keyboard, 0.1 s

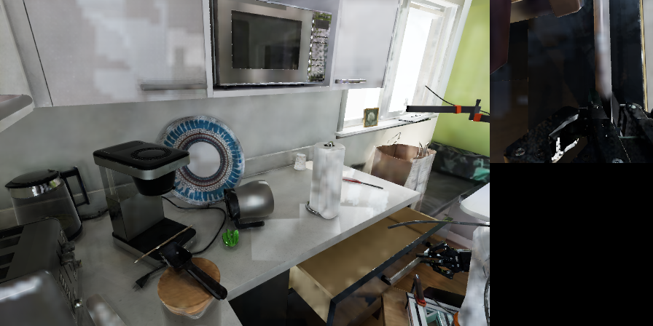R 658 647 701, -79 36 50, -19 -91 36, 16. Camera 568, 0 36 93, 100 0 0

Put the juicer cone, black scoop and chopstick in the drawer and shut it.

> d1 s1 x16
